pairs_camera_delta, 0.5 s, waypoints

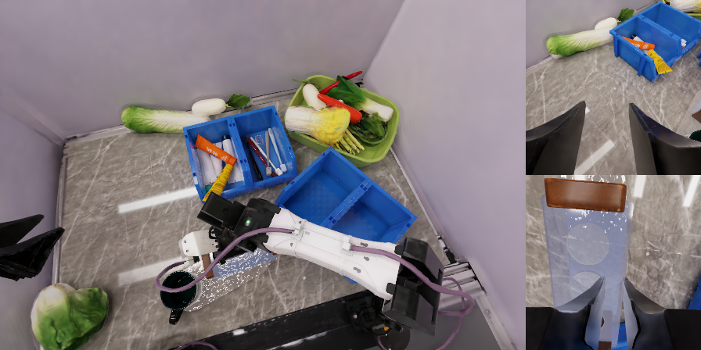R -72 182 630, -40 51 76, -39 -85 36, 23. L -407 94 450, 42 -75 52, 91 39 -17, 50. Camera 758, 0 -40 -91

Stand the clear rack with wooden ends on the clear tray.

R: position x=-16 y=+13 z=+0 rotation rx=-2.1 ry=-4.5 rz=-3.0 grip=-23 | L: position x=+0 y=+0 z=+0 rotation rx=+0.0 ry=+0.0 rz=+0.0 grip=+1
